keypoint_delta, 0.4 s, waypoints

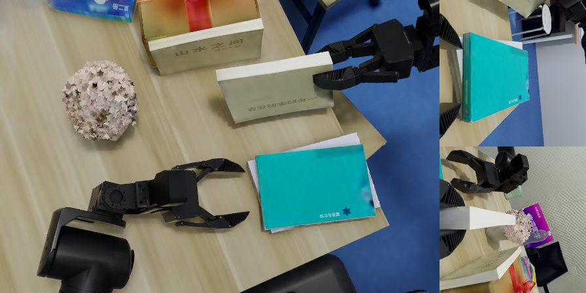R 161 767 278, -96 16 -23, -19 27 94, 22. L 40 863 91, 90 42 9, 10 0 -100, 67. Camera 901, 0 98 20, 100 0 0

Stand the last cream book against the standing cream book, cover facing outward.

R450523548493509528501487488 L500500500500500505500500496
